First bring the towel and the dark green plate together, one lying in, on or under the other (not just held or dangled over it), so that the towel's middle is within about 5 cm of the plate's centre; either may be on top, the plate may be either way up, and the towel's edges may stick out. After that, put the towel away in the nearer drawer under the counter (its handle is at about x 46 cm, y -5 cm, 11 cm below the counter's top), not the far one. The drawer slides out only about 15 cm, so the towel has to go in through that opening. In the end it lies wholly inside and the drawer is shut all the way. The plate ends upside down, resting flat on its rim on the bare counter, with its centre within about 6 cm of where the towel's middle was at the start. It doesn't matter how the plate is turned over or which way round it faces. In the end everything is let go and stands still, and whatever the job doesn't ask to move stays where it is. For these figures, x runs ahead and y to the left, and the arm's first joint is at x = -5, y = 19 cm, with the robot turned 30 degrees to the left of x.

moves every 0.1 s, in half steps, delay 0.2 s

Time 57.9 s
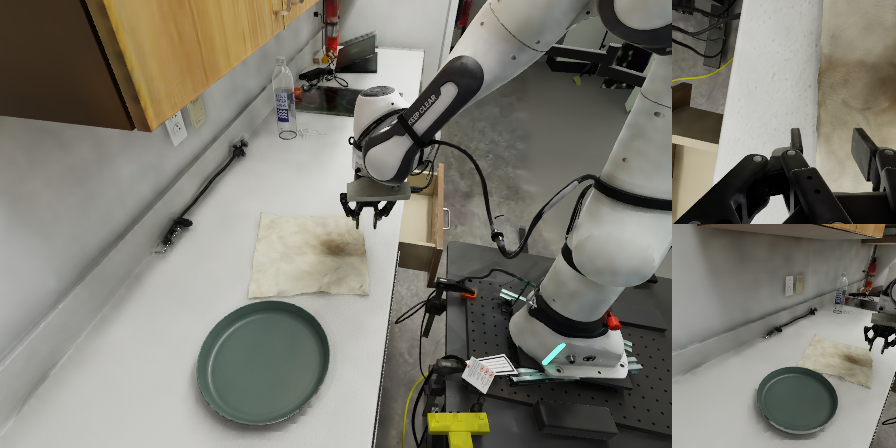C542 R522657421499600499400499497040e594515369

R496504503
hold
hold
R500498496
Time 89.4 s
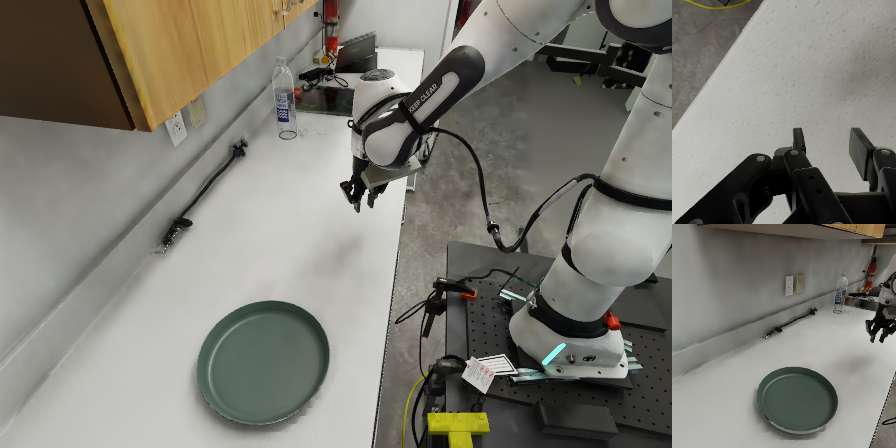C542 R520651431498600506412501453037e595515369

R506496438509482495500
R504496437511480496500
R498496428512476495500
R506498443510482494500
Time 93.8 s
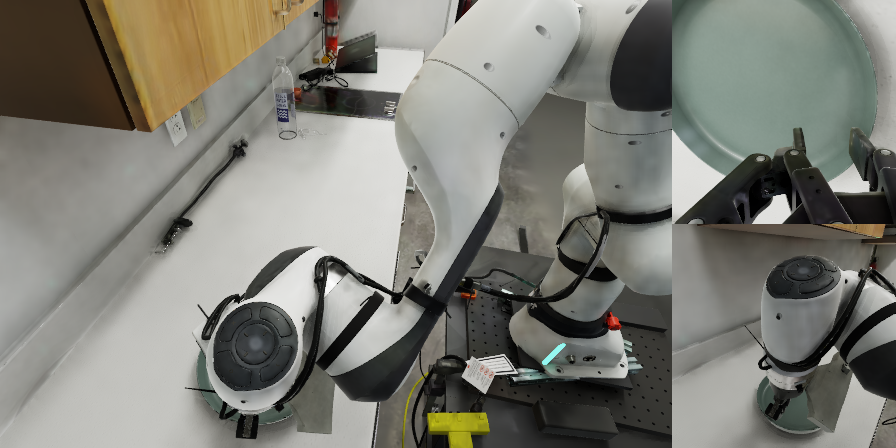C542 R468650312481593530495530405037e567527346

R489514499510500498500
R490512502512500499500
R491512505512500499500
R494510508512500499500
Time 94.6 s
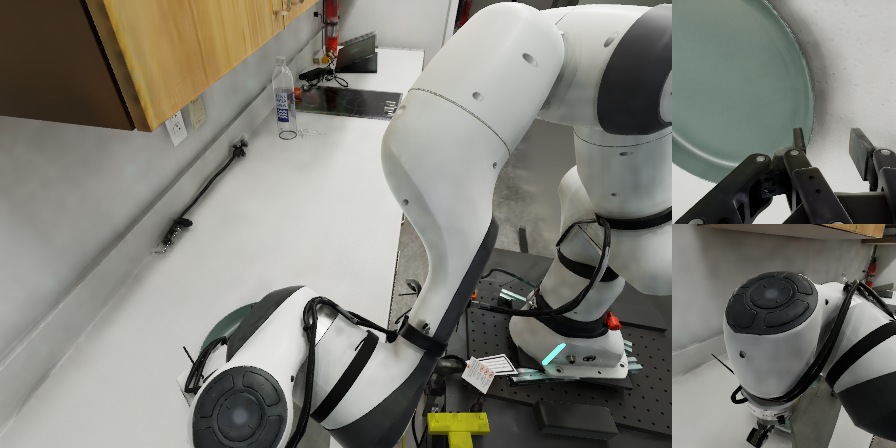C542 R467652300481593530495530405037e562531342

R495508520512500499500
R495508524512500499500
R494506530512500499500
R494504535512500499500
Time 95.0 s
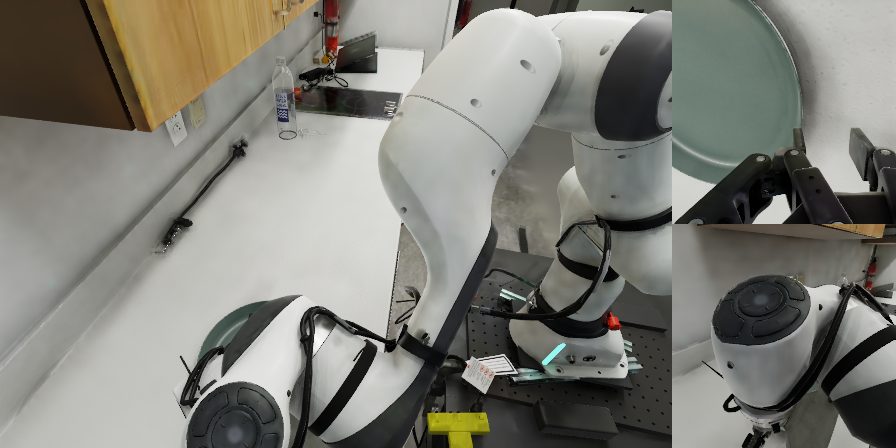C542 R467653297481593531495530405037e561532341

R496504536512500499500
R496504536512500499500
R497504530509500500500
R497504521
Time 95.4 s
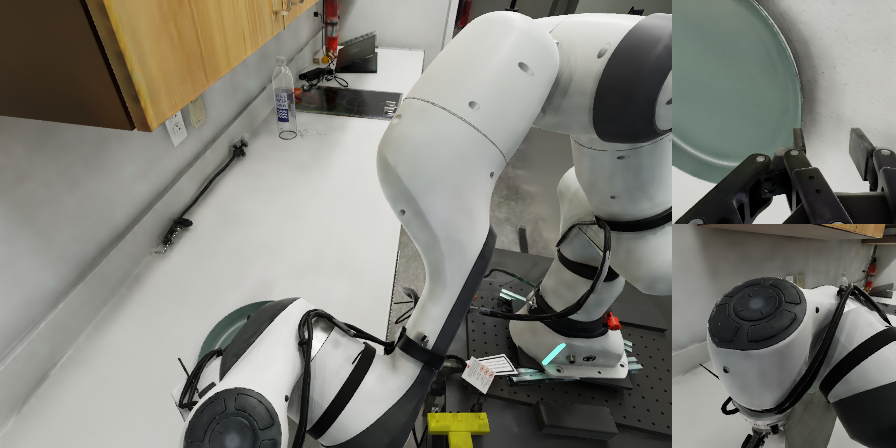C542 R467653298481593532495532405037e561533341

R497502514
R499500506
hold
hold
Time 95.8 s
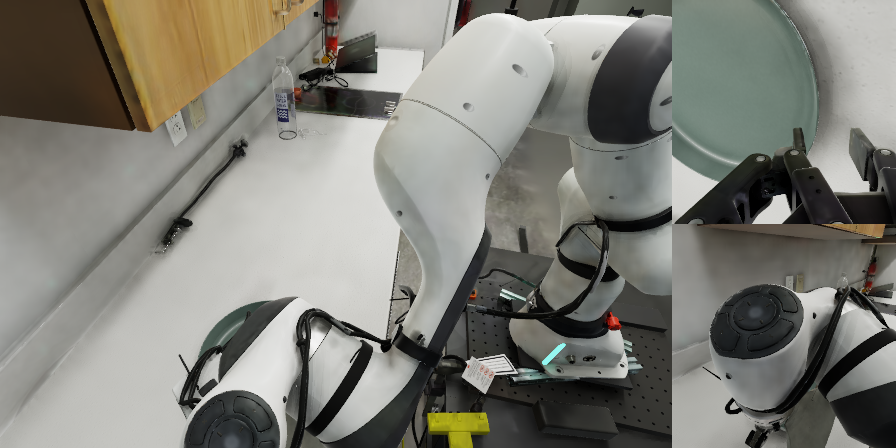C542 R466654301482592535495535406037e560533341

hold
R498518508
R496534513
R495540515
R495546515
R496542509
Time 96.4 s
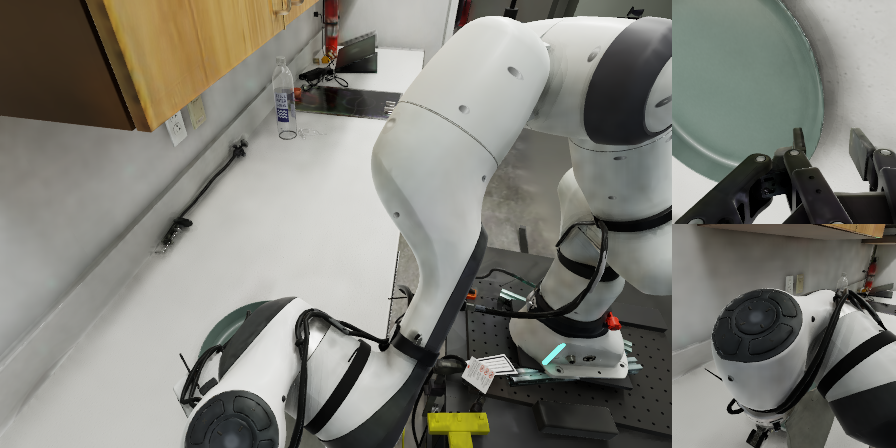C542 R466655303482591536495536407037e559534342

R496538507
R498526504
R499522502
R499520502
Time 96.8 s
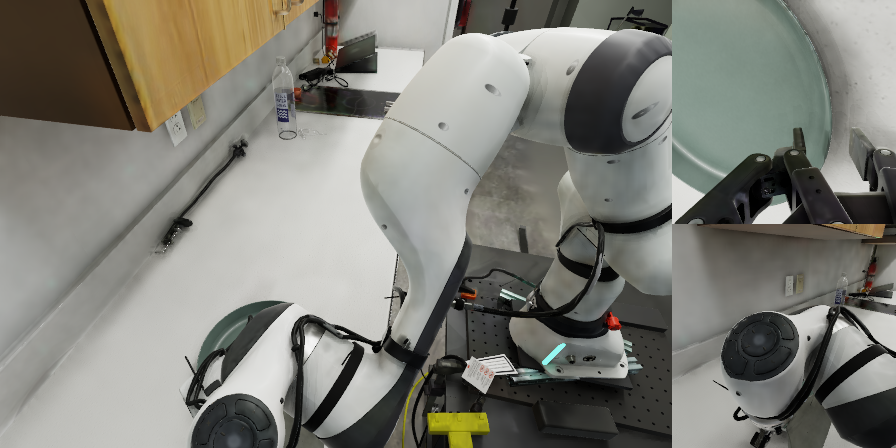C542 R466661305483591537495537407037e557536342

R499522502
R501524503
R501524503
R502520501
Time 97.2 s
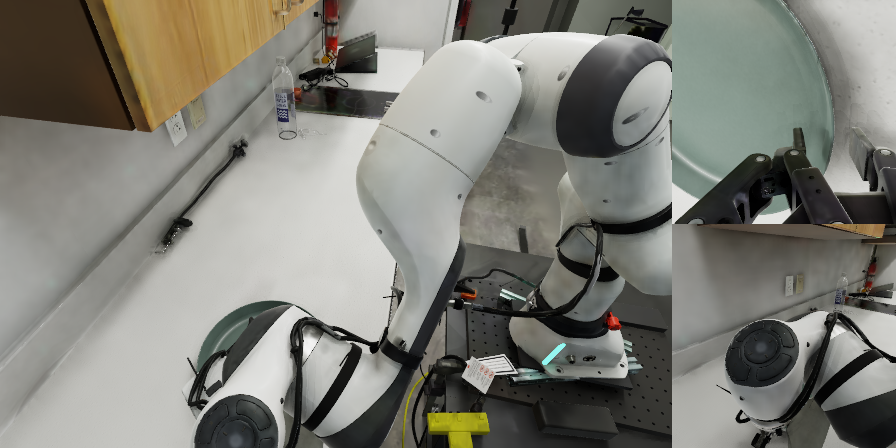C542 R465663306482591537495537407037e556537342

R503514499
R504508497
R502506496
R504504497
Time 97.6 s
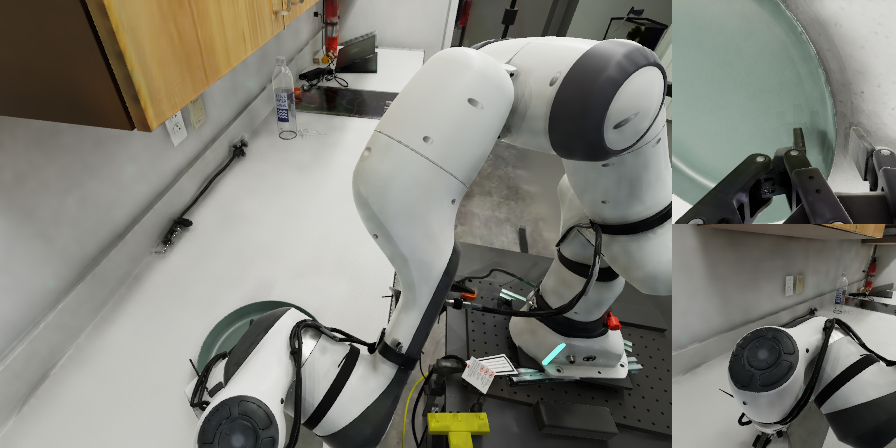C542 R465666307482591537495536407037e555538342

R504502500
hold
R502496501
R502494501
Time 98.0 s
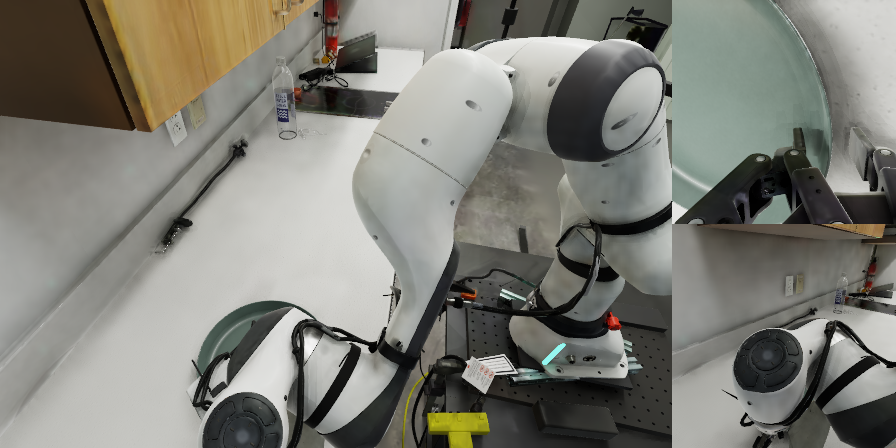C542 R465667306482592535495535406037e555538342

R502494501
R501494503
R501494503
R501494503
R502496501
hold
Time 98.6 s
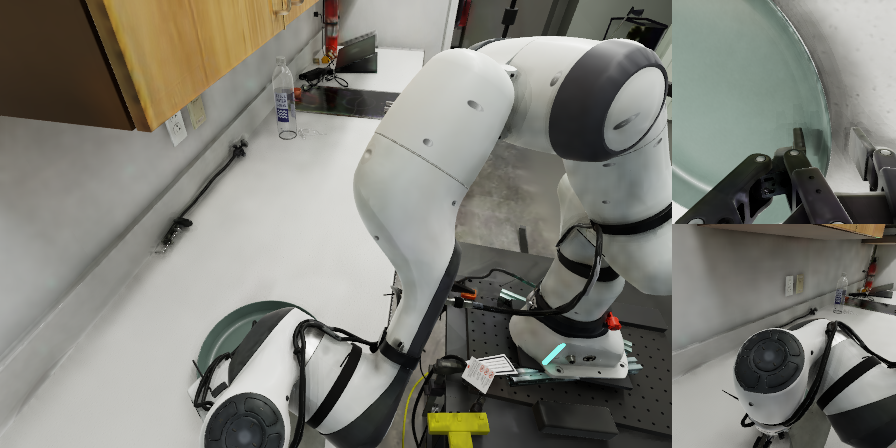C542 R465666306481592535495535406037e555538342

hold
R502502501500500500464
R500502500500500500464
R500502500500500500467
